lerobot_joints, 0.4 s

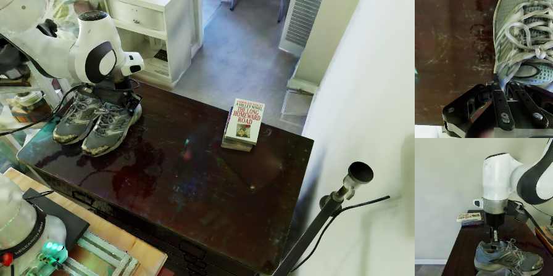R joints 6 10 -1 -145 -8 155 8, 454 44 78, 0 -5 -100, -10 99 -5, 12. Camera 26 -483 806, 51 27 -82, 47 -88 0
{"j1.pos": 6.1, "j2.pos": 10.0, "j3.pos": -0.6, "j4.pos": -145.4, "j5.pos": -8.2, "j6.pos": 154.7, "j7.pos": 7.9, "grip.pos": 14}

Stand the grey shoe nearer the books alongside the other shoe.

{"j1.pos": 7.3, "j2.pos": 12.6, "j3.pos": -1.4, "j4.pos": -144.2, "j5.pos": -10.9, "j6.pos": 156.1, "j7.pos": 11.2, "grip.pos": 54}
